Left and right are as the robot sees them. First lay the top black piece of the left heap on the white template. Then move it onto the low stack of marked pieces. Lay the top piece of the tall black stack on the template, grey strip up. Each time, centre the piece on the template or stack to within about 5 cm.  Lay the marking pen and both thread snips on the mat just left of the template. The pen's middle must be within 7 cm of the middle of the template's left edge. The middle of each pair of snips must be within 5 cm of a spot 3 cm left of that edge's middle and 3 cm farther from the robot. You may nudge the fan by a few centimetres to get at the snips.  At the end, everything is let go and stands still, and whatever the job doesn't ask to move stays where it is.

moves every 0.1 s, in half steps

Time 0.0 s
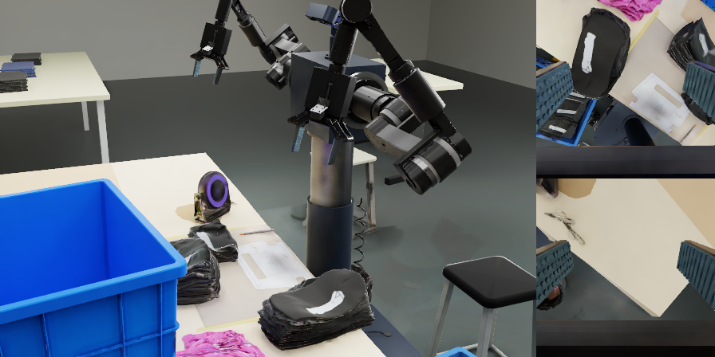C521 R439620819472596492414479547084 L527621590476596490416484552087

L496506499
L484524498501504498500
L472552496502508494500
L464578493504510491500
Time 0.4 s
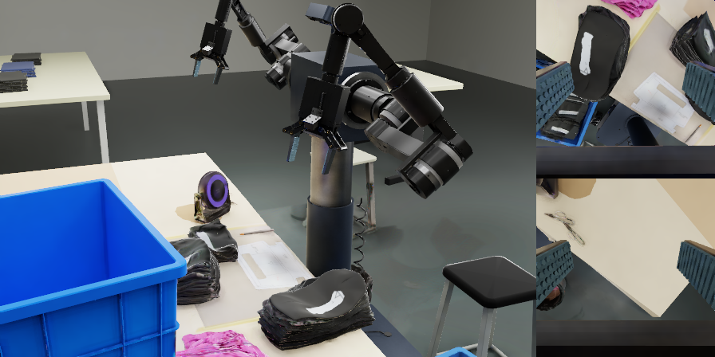C521 R439620819472596492414479547084 L523629589478597492418486555086

L463600490504510489500
L467620492504512489500
L475636493505514487500
L489644496503516486500
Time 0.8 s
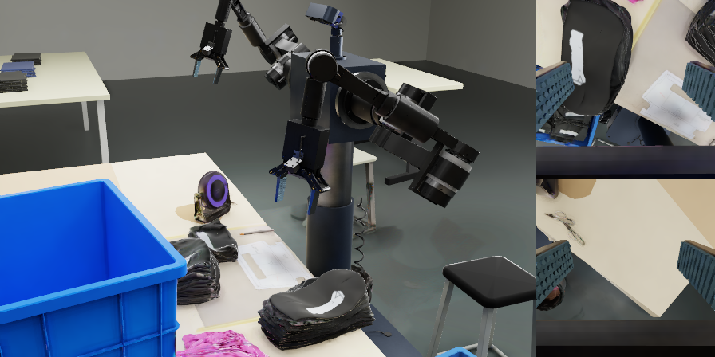C521 R439620819472596492414479547084 L517655587486599496423492563086

L503648499503518486500
L516644502503518486500
L526634504503516486500
L531618508502514488500
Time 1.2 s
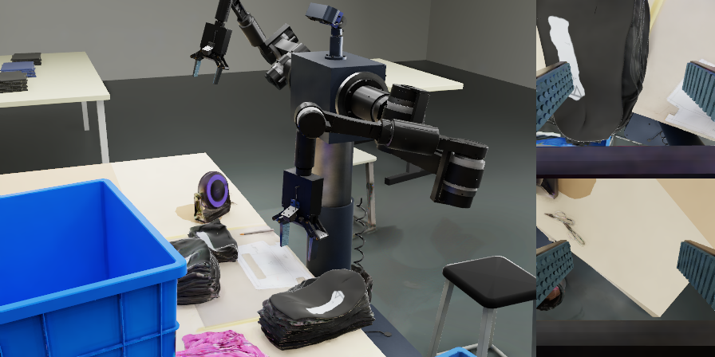C521 R439620819472596492414479547084 L521684588496600500432498573086

L533598508502512490500
L529572507500510494500
L518540504500506496500
L506514502
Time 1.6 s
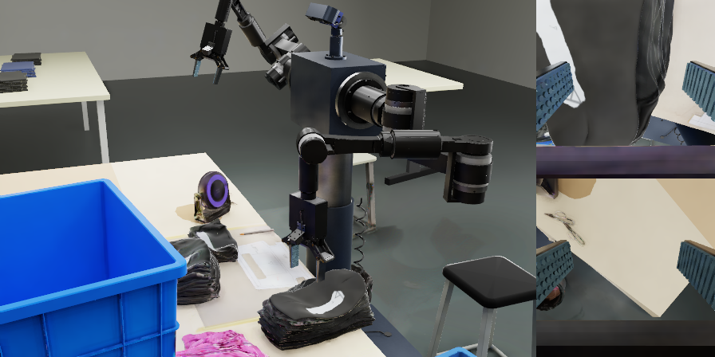C521 R439620819472596492414479547084 L526696589501600500436501577086

hold
hold
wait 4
L497512501502500501460
L493524502502500501460
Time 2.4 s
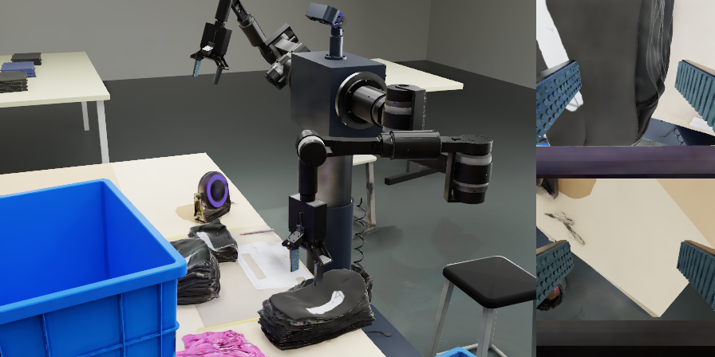C521 R439620819472596492414479547084 L525698589500600500436500577067

L493528502500500500462
L495528502500500500482
L495528502
L496518500500500500505
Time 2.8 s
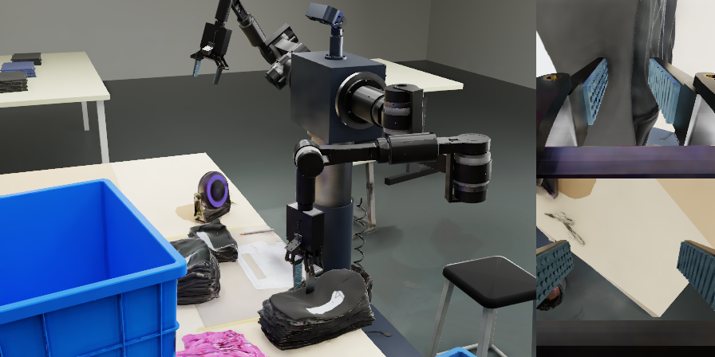C521 R439620819472596492414479547084 L524703589500600501436500577036

L498518499
L500526500
L500520500
L500510500
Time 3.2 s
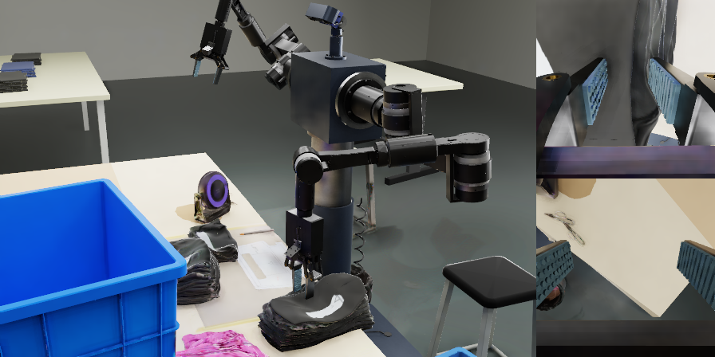C521 R439620819472596492414479547084 L524708590500600501436500577037

L500504500500500500464
L500502500500500500464
L498500499500500500475
L500500500500502500489
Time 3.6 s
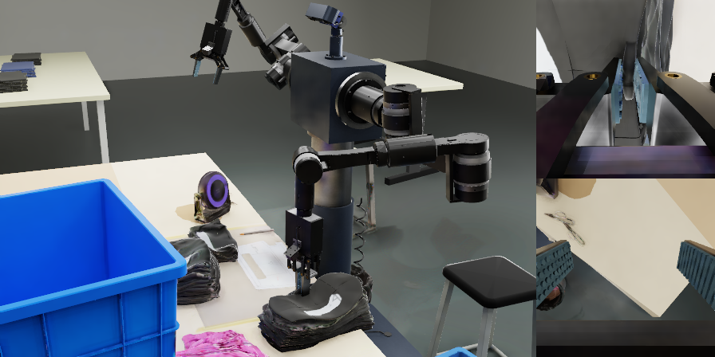C521 R439620819472596492414479547084 L524707590500600501436499577009

L502498501500500500492
L501498498500500500492
L500500500500500500492
L500488500
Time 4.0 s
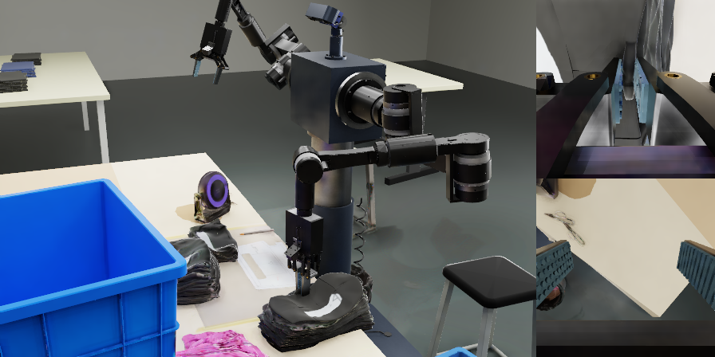C521 R439620819472596492414479547084 L524707590500600501436499577009

L501476498
L500472500
L500472500
L498472499
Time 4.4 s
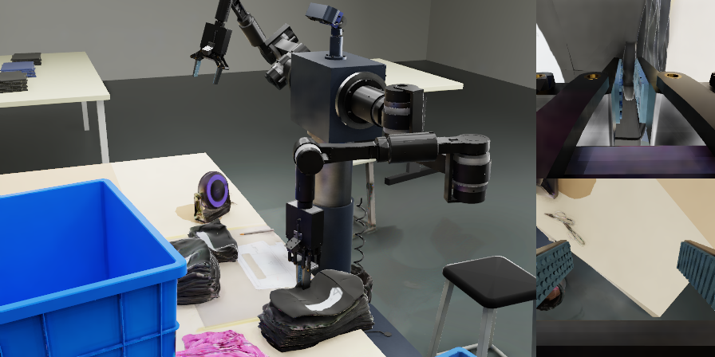C521 R439620819472596492414479547084 L524701589500600500436500577009

L498472499
L500472500
L500472500
L500472500
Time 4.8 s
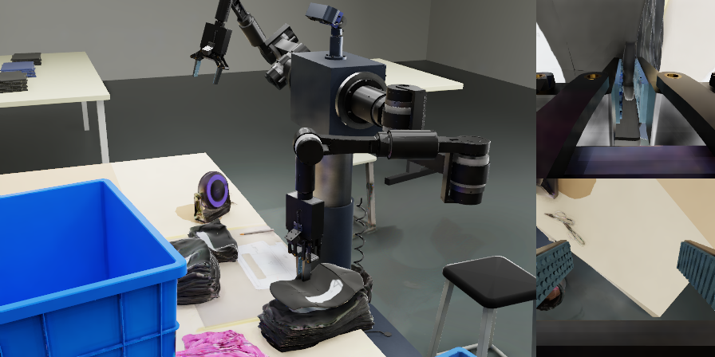C521 R439620819472596492414479547084 L524695589500600500436500577009

L500480500
L500492500
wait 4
L497500501
L494500504500496500492
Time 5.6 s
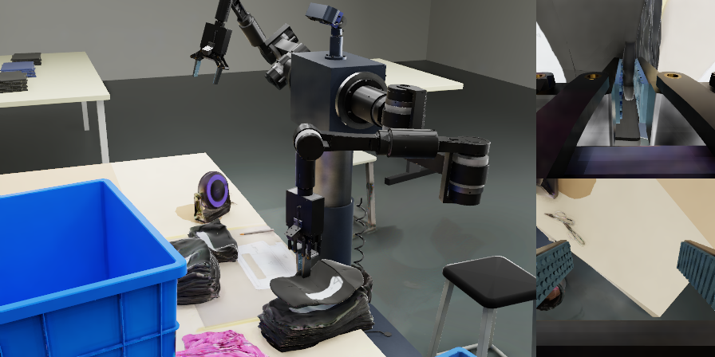C521 R439620819472596492414479547084 L524694589500600500436500576009

L490500509500492500492
L484500513500490500492
L478500517500486500492
L473502522498484499492
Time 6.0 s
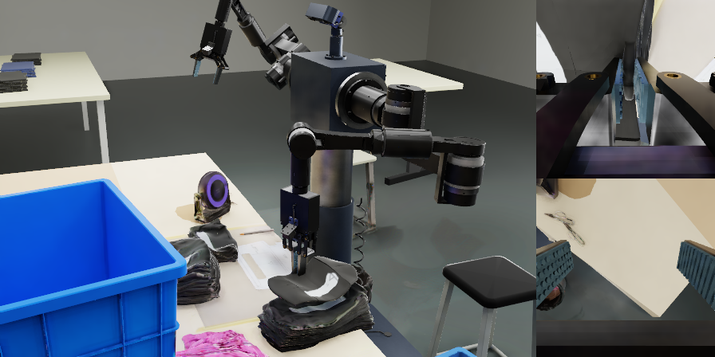C521 R439620819472596492414479547084 L520694592500600500428500570009

L470502527498482499492
L466502532500480500492
L465502536500478500492
L463502542500476500492
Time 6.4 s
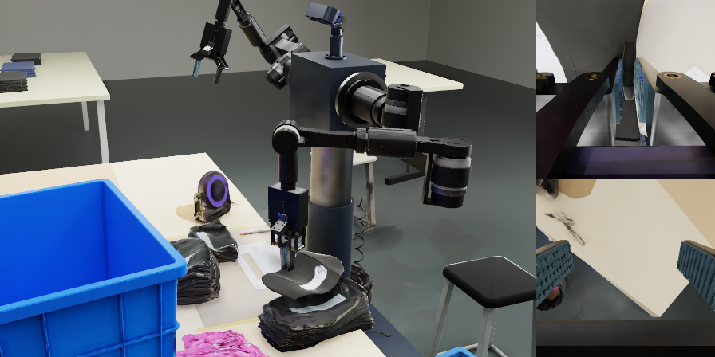C521 R439620819472596492414479547084 L513694599500600500417500556009

L461502545500474500492
L462504550500474500492
L462504554498474499492
L463504559498472499492
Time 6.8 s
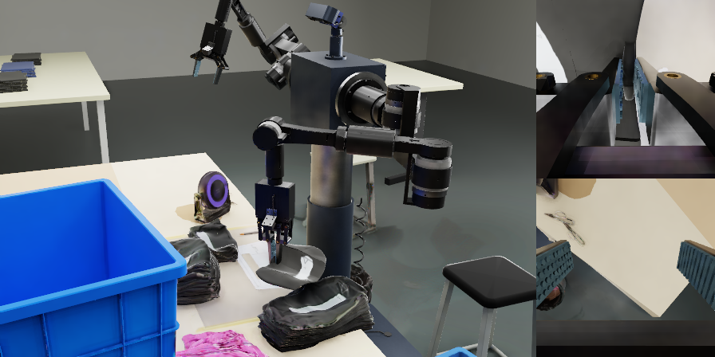C521 R439620819472596492414479547084 L505695610501600499407501536009

L466504562499472502492
L467504565499472502492
L471504566500470500492
L472504569500472500492
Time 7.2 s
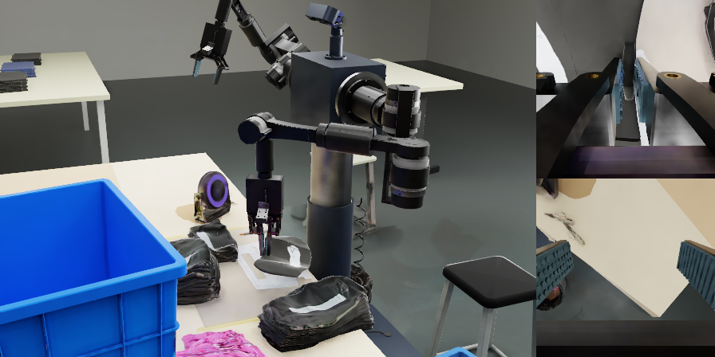C521 R439620819472596492414479547084 L499696623500600499401500513009

L476504570500474500492
L478504569500474500492
L483504566502474501492
L486502565502476501492
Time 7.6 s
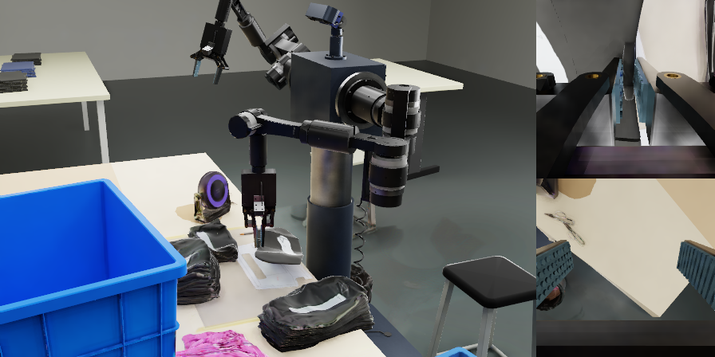C521 R439620819472596492414479547084 L494696637500600499400500492009

L489502562500476500492
L491504558500478500492
L493504553500482500492
L497502548500484500492
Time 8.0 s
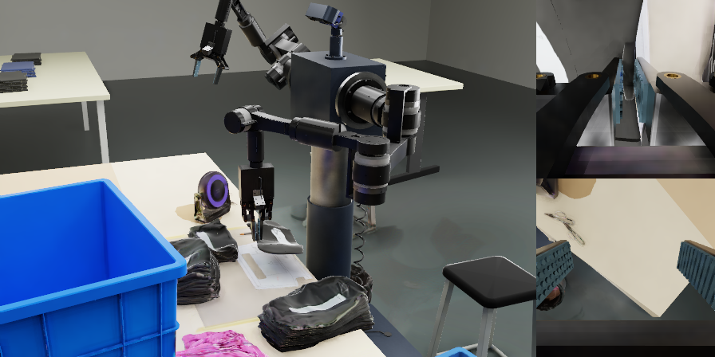C521 R439620819472596492414479547084 L493697647500600500403500477009

L498502540500488500492
L499502532500490500492
L500500523500492500492
L499500513
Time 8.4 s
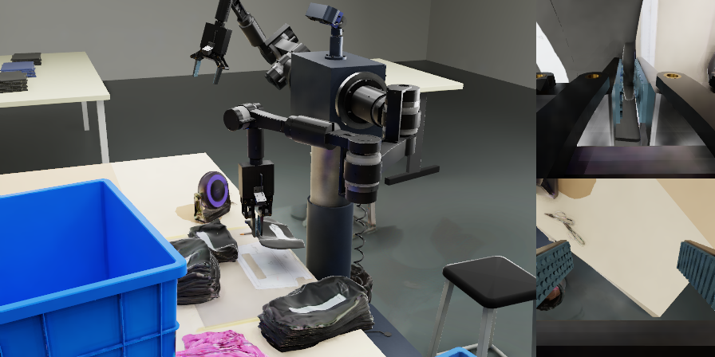C521 R439620819472596492414479547084 L493697654500600500405500469009

L500500506
hold
hold
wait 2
L500512500
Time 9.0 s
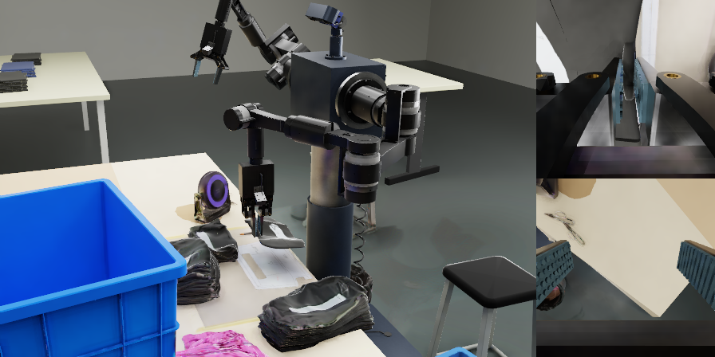C521 R439620819472596492414479547084 L493698655500600499405500469009

L498524499
L500530500
L500530500
L500524500
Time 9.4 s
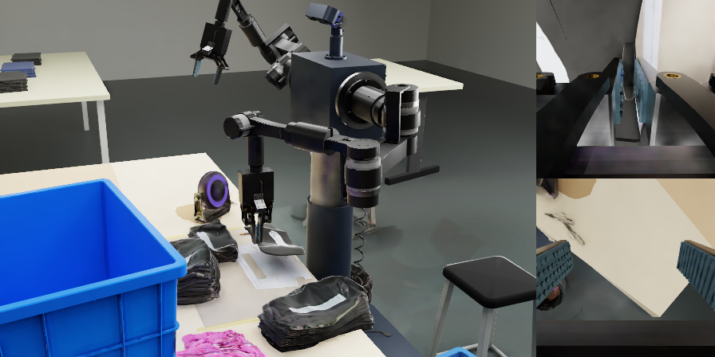C521 R439620819472596492414479547084 L493703655500600499405500468009

L498522499502498501492
L498526499
L498528499
L496528499
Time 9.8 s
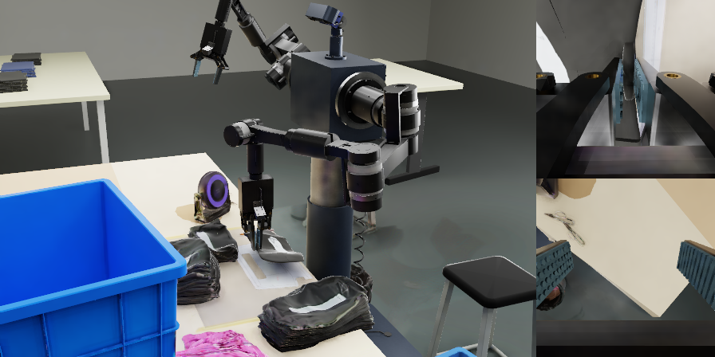C521 R439620819472596492414479547084 L492709654500600500405500468009

L496528499
L498530499
L498524499
L497522501
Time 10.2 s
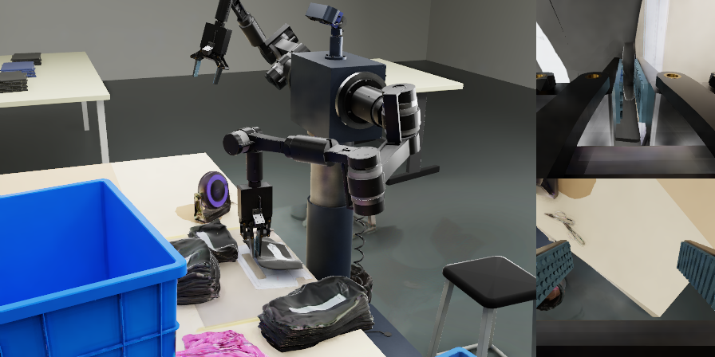C521 R439620819472596492414479547084 L491714654500600500405500467009

L496524500
L496526499
L498524499
L498520499
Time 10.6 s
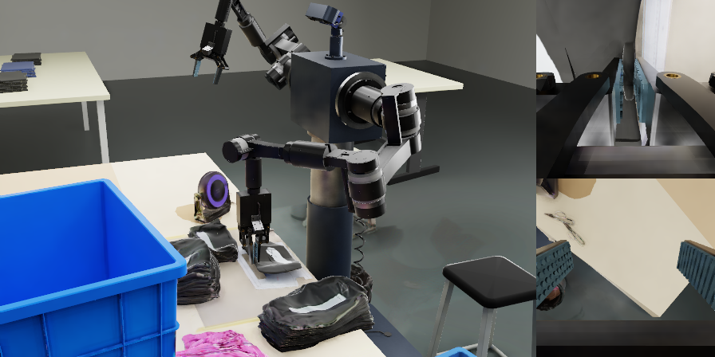C521 R439620819472596492414479547084 L491719654500600500405500468009

L500510500500500500521
L500502500500500500521
L500500500500500500518
L500500500500500500505
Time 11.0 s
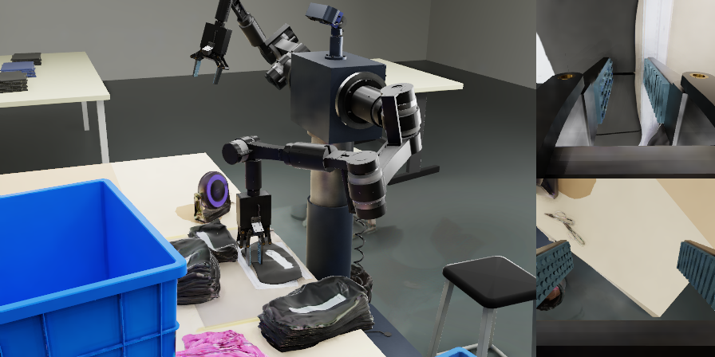C521 R439620819472596492414479547084 L491720654500600500405500468027

L500488500
L500476500
L500470500
L500480500
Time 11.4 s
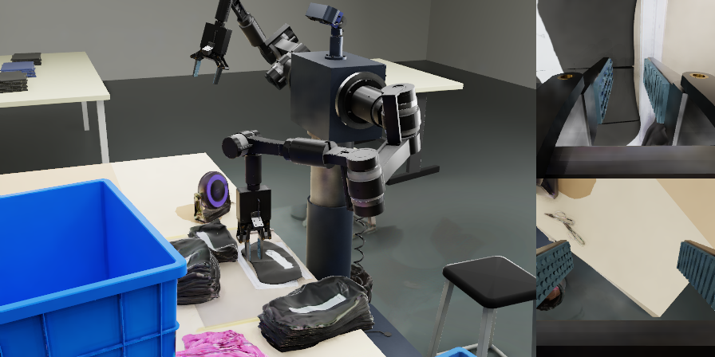C521 R439620819472596492414479547084 L490715654500600500405500468027

L500482500
L500476500
L498474499
L500486500
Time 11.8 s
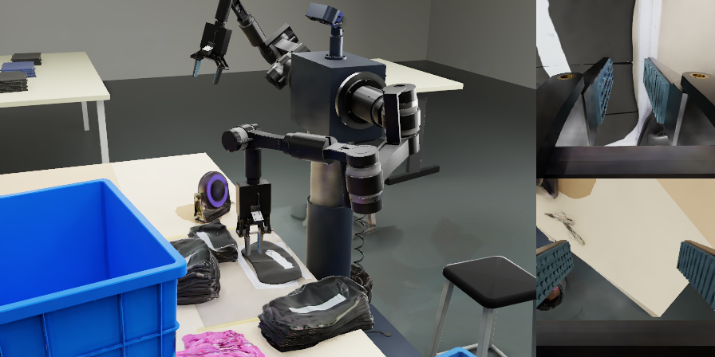C521 R439620819472596492414479547084 L490711654500600500405500468027

hold
hold
hold
L500512500
L499524502
